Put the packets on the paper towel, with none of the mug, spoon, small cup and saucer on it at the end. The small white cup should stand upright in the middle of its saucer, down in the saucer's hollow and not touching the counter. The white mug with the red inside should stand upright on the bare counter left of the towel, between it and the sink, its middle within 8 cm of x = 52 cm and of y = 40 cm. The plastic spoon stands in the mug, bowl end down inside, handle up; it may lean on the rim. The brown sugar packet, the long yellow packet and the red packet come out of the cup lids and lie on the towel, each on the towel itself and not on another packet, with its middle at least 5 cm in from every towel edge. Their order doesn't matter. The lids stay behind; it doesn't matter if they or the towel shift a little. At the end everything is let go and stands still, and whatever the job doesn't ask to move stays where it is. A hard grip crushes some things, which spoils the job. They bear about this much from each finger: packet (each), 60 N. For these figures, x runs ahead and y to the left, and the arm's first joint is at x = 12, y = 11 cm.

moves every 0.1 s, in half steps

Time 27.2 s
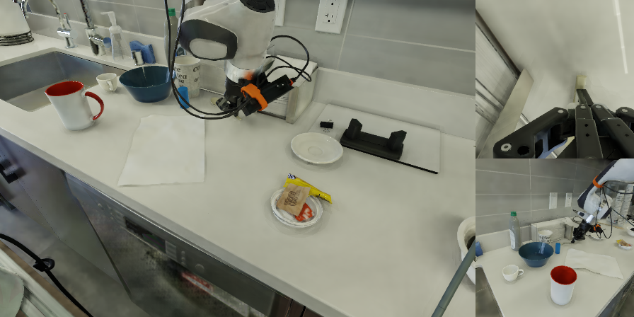C539 R501596421489589545421519442000e435465339

hold
hold
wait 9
R500500500500500500523
R500500500500500500523
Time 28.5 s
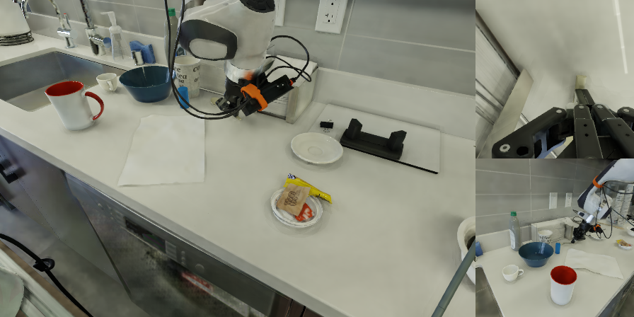C539 R501596421489589545421519442007e435465339

R500500500500500500520
R500502500500500500511
hold
hold
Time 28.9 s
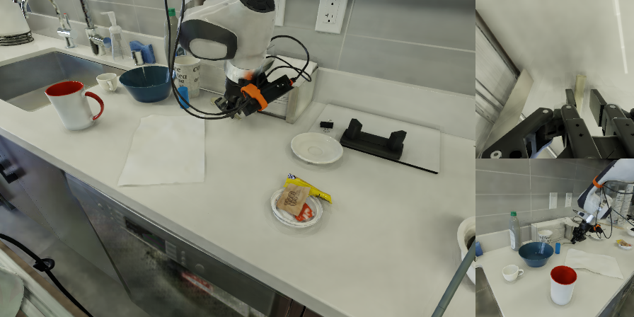C539 R501596421489589545421519442023e435465339

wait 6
R498502506
R494504511
R494504513
R494506511
R497508509
R500510506
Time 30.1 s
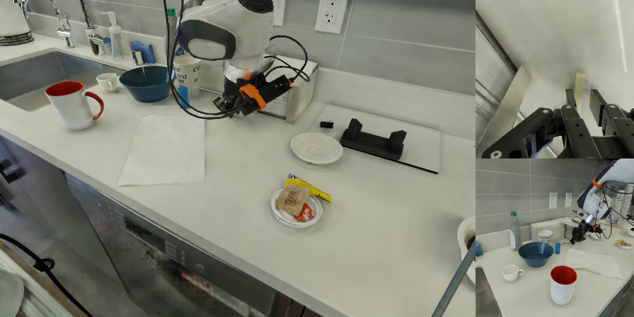C539 R500596422488589545421519442023e435465339

R500514506
R503516505
R503518505
R503516505
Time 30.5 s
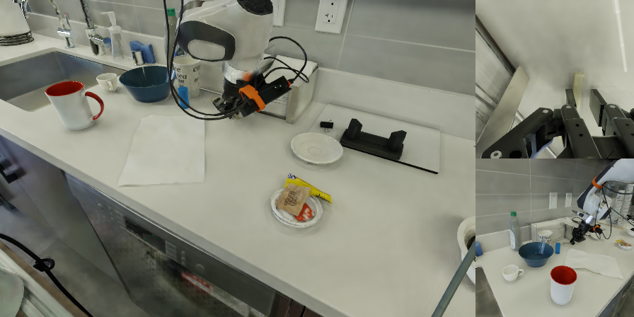C539 R499596422488588545421519442023e435465339

R504514506
R504514506
R504514506
R504514506
R505514504
R503514503
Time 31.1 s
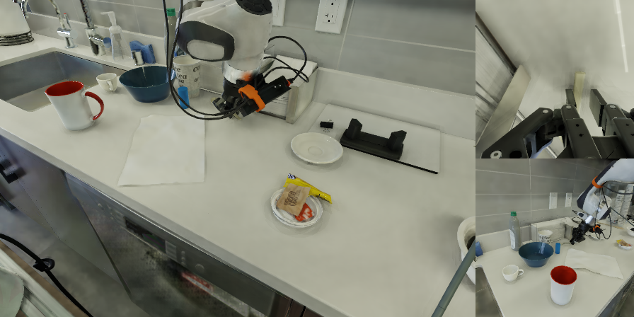C539 R500596422489589545421519442023e435465339

R500500500
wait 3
R502504501496500505500
R505506504492500512500
R505506504492500512500
R504506501492500510500
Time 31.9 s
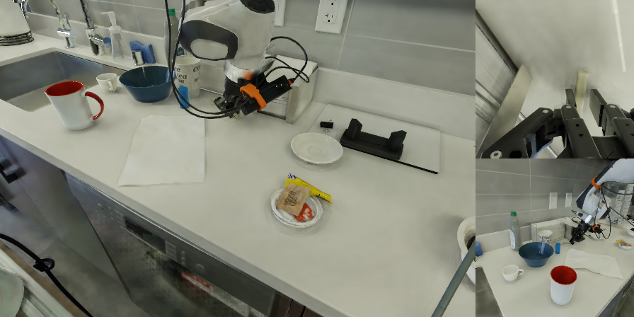C539 R500596423487589544421518442023e435465340

R503506499493500508477
R501506496496500507477
R499506496496500507480
R500504494496502507489
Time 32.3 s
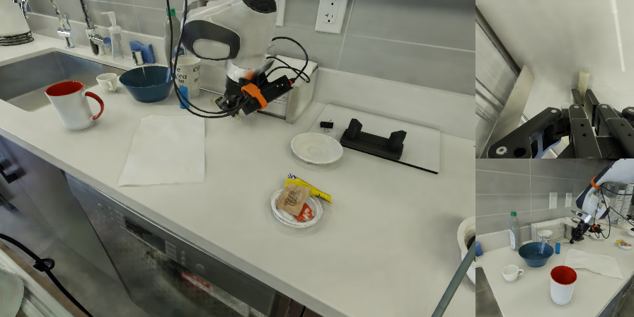C539 R500597424487589544420517442010e436466340

R500504494496502507489
R500504494496500507489
R500504494
R500504494
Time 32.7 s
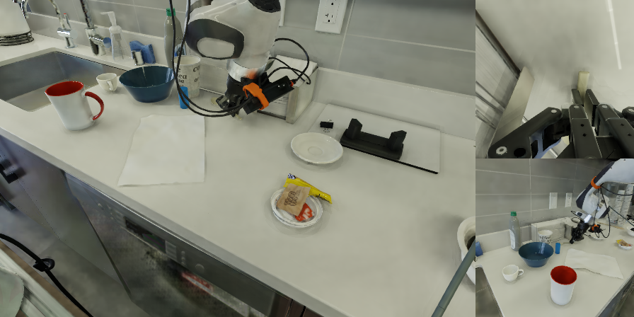C539 R500597424485589543420514442010e436467340

R498504493
R498504493
R500504494
R498504493
R498504493
R498504493
R498504493
R498504493
R498504493
R498504493
R493482489
R488462485
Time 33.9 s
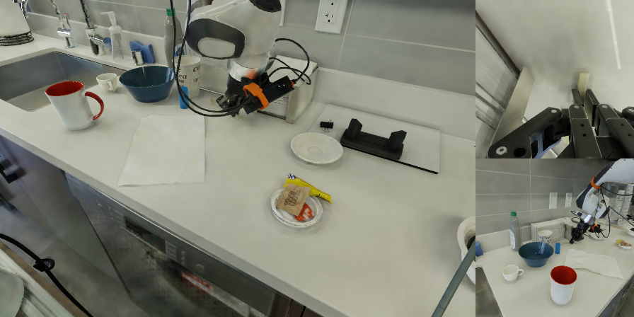C539 R500597423484589542420514442010e436466340

R483432482492502497490
R479402480489502494490
R459368484483502488490
R437346485479502487490
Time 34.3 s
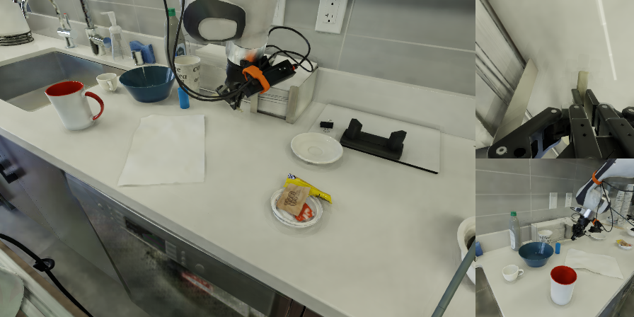C539 R501588422489593534421512440010e431462338

R413362482477504486490
R398386478477504486490
R396416472477504486490
R395436467479504489490
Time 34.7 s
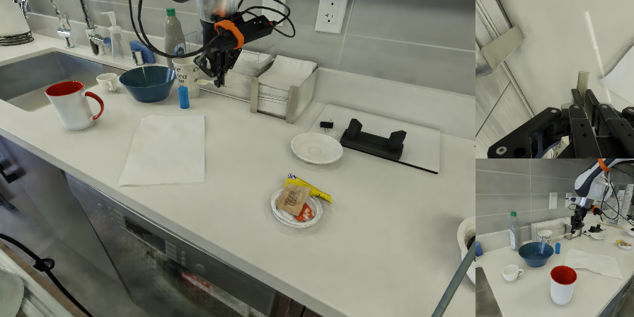C539 R489573422498598520421511439010e421454331

R395444467480504489490
R395446467482504490490
R419454471489504494490
R417454472489504494490
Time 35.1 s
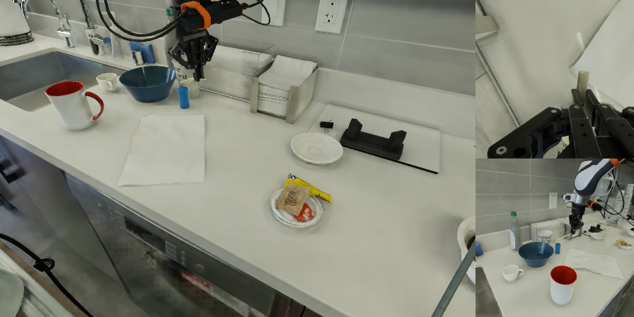C539 R477568420505600508421509439010e415450326

R413452469487504494490
R403450470484502491490
R417456477491502495490
R412454479489502494490
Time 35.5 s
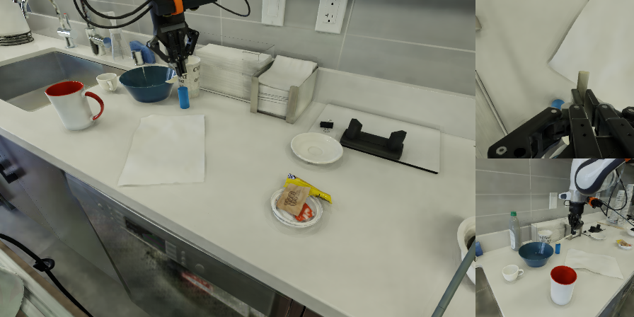C539 R468565418510599500421508439010e412447322

R411454477487502494490
R401450475484502491490
R418456481489500494490
R415454482489500494490
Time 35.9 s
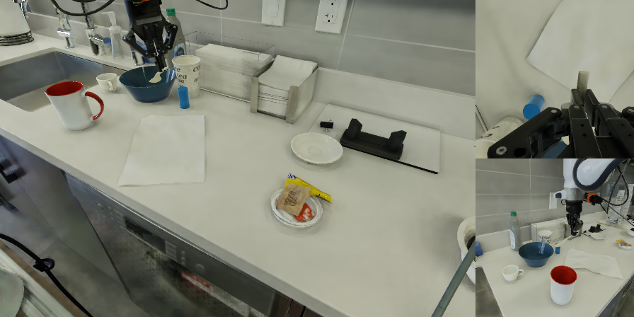C539 R455561415516598490421507440010e409446319

R416452480488502492490
R408448480484502491490
R425454485488500492490
R422454487488500492490
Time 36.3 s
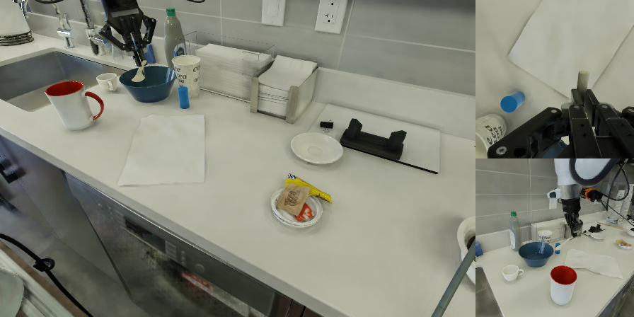C539 R444557413521596481420505440010e407445317

R419452484486500491490
R409450482482502490490
R426456488488500492490
R423456491486500491490
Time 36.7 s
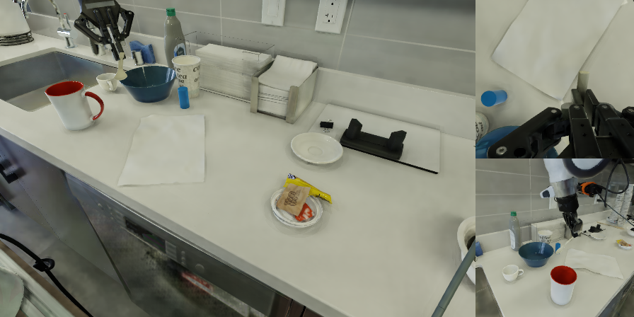C539 R433552411525593473420504440010e404446318

R422458489484500491490
R413456488480502489490
R430464496486500491490
R427464497484500491490
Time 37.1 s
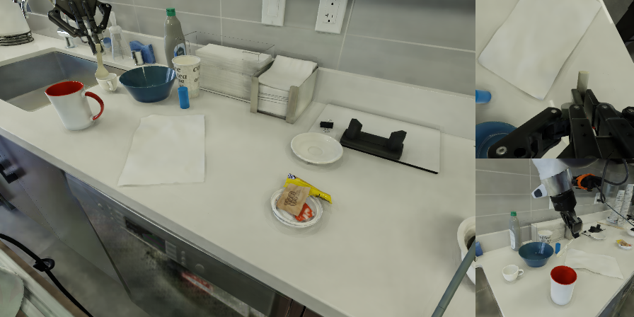C539 R422548409529589465420503440010e401446320

R424464494482500490490
R412460492481502487490
R427466497486500491490
R429470497484500491490
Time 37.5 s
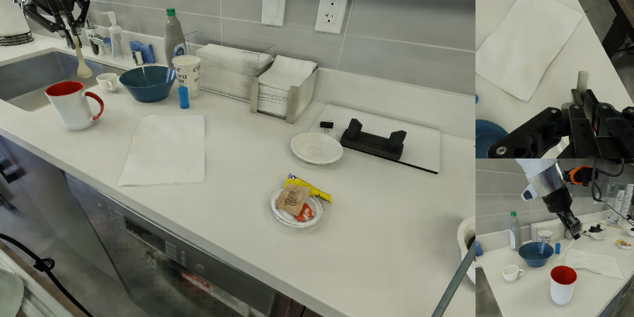C539 R412544407535583457420502440010e398448325

R436472496482500490490
R439474494482502492490
R442476497484502492490
R448480499485502493490
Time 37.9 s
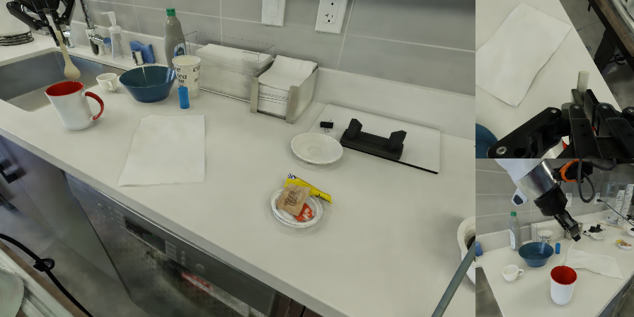C539 R405542406539577449419502441010e394451330

R454486499489502496490
R460490499492500499490
R465494497
R466494495495502503490
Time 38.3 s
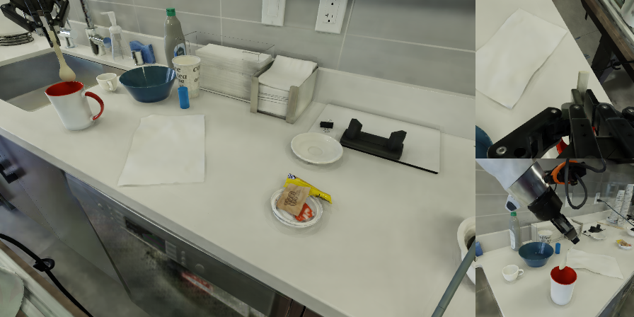C539 R402543406542573446420502441010e392454334

R465494492496502501490
R462494494
R466492495
R470490494
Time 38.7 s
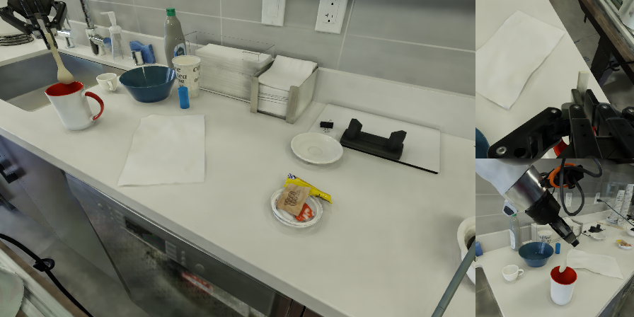C539 R400544406543571445419502441010e391455335

R475486494
R477486494498502506490
R477486492498502506490
R477486494498502506490
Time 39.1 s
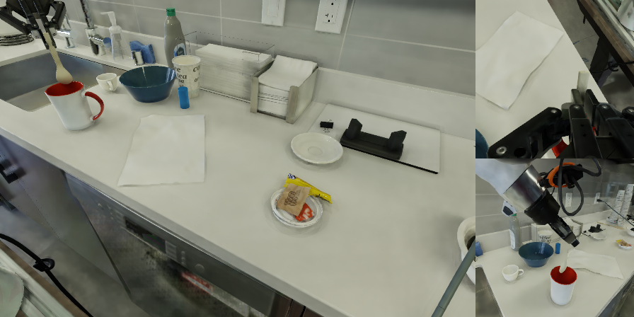C539 R399543406543571444419502441010e390455336

R480488496
R487492496
R494496498
hold
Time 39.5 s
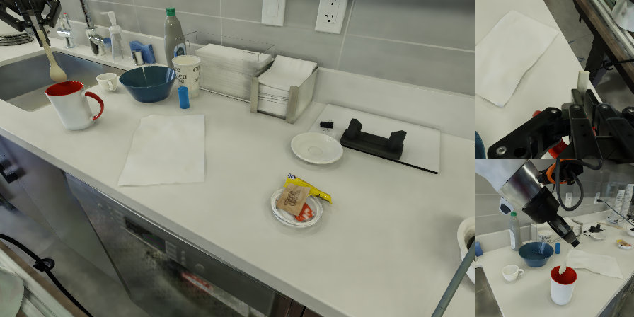C539 R397542406541572444419500441010e390455336

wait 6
R501520498
R501542498
R501570498
R501592503
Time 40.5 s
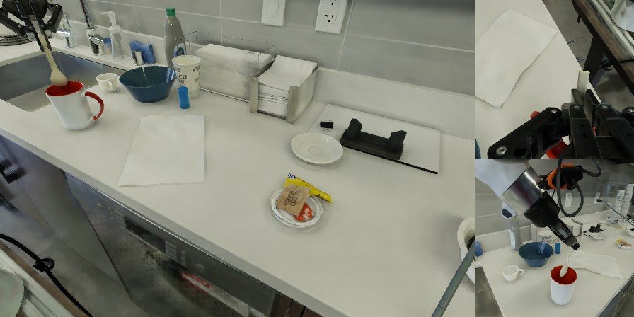C539 R397546405541571443419499442010e390456337

R501580504
R501578504
R498570506
R498562506
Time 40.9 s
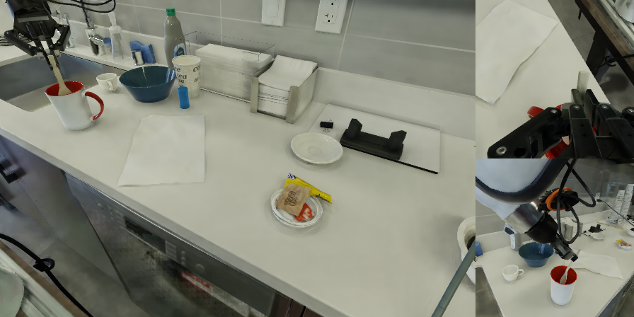C539 R397556405541570442419499442010e389458339

R498556506
R498550506
R498546506
R498538506
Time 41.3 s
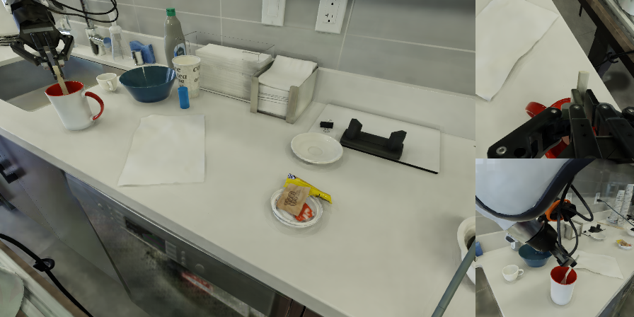C539 R397561405541570442419499442010e389459341

R499534504
R496534505
R496534505
R498536506
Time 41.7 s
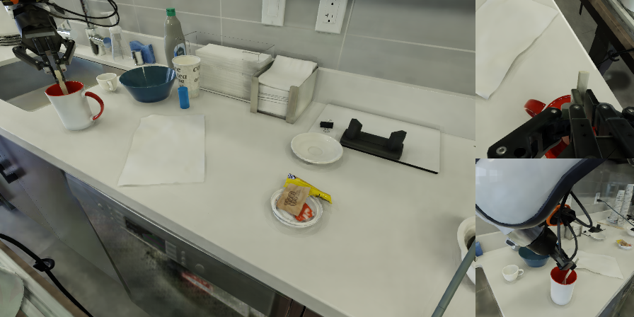C539 R397564405541570442419499442010e389460342

R499536504
R499530504
R499524504
R498520506506498502516
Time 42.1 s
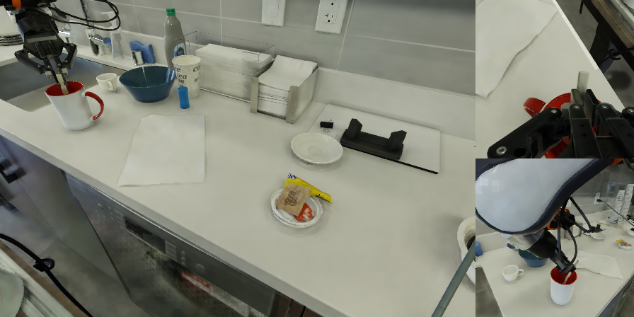C539 R397566405541571442419499442010e389460342

R498516506506498502516
R499512502504500501516
R500508500503500499508
hold
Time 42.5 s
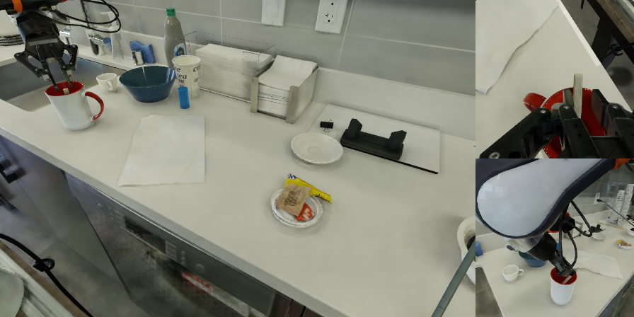C539 R397568406541572443419500442026e389460342

hold
hold
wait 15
R494476506
R489454515
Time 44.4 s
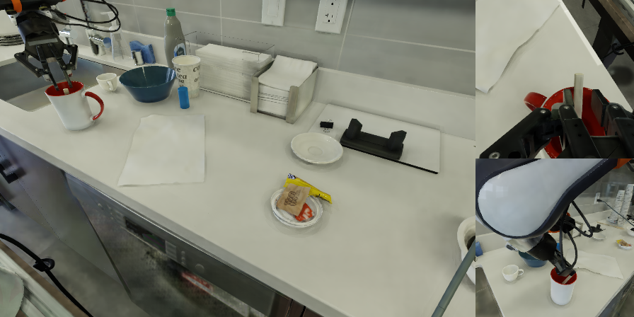C539 R397567406541572444419501441026e389460342

R481432532499500502540
R477418545499500502540
R482446566508500509540
R487480582516498516540
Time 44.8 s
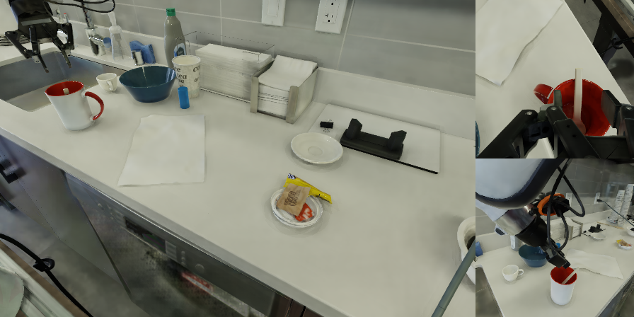C539 R394558413540576448419503442051e389460342

R494506576516498520540
R498530582520498523533
R499544586521498526524
R497550590520498528515
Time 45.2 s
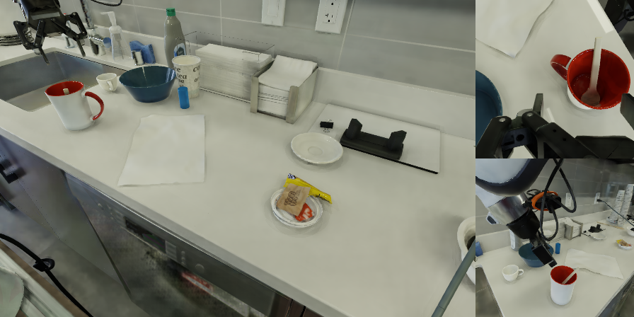C539 R395560424534585459419504442085e391460342

R496554594522498528507
R495556597522498528500
R495556597523496527500
R494556599523496527500
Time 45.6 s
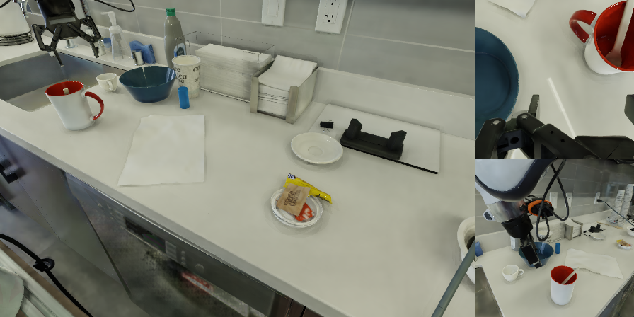C539 R396567437524593472418504442088e393461345

R492556601525496527500
R492554599525496527500
R496552595523496527500
R496548589519494525500
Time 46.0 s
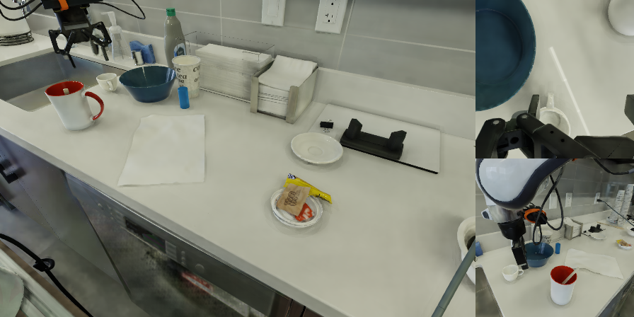C539 R396573450514598485418503443088e396464348

R497544579518494523500
R496538570515494520500
R493534559511496516500
R492528550508496513500
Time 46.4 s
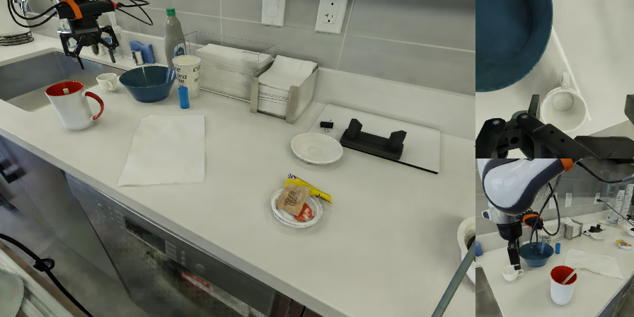C539 R396577458507600494418502443088e398466350

R492526544508496513500
R493524540507494511500
R496524537507494511500
R496522537505494510500
